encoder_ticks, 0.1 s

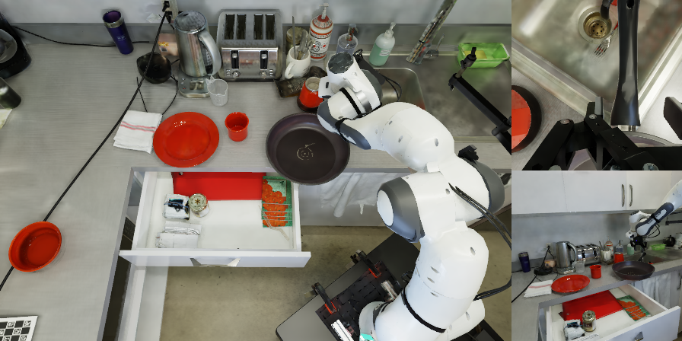R joints -15 23 -12 -100 -26 132 -96, 594 -373 330, -2 -44 -90, -100 5 0, 62. Camera 205 344 1286, 37 -27 -89, -59 -81 0
1874,2314,1910,909,1755,3549,952,62

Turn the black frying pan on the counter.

1866,2328,1908,906,1755,3565,942,62
